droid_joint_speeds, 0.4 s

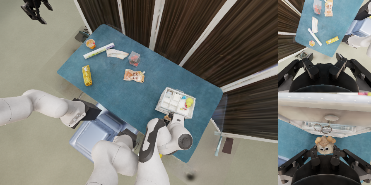R joints 13 -23 -52 -166 -11 158 -92, 334 -429 139, 24 12 -96, 32 -95 -4, 51. L joints 12 -20 10 -107 4 87 42, 394 441 517, 0 0 -100, -90 -43 0, 85. Camera 220 -248 976, 20 14 -97, 56 -83 0

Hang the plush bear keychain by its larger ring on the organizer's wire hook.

[0.17, 0.08, -0.13, -0.02, 0.15, 0.20, -0.02, 0.87, 0.00, 0.00, 0.00, 0.00, 0.00, 0.00, 0.00, 0.00]
